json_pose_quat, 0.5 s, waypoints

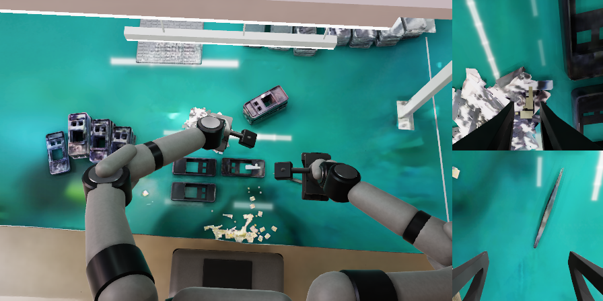R 340 -189 122, 0 8 -100, 100 2 0, 75. L 466 62 32, 0 -1 -100, -98 19 0, 24. Camera 76 19 1169, 31 1 -95, 7 -100 1
{"right": {"position": [0.340, -0.189, 0.122], "rotation": [0.030, -0.700, -0.713, -0.029], "gripper": 0.075}, "left": {"position": [0.466, 0.062, 0.032], "rotation": [0.003, 0.638, -0.770, 0.004], "gripper": 0.024}}

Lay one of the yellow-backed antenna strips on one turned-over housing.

{"right": {"position": [0.340, -0.189, 0.123], "gripper": 0.076}, "left": {"position": [0.461, 0.064, 0.012], "rotation": [0.003, 0.630, -0.777, 0.001], "gripper": 0.025}}
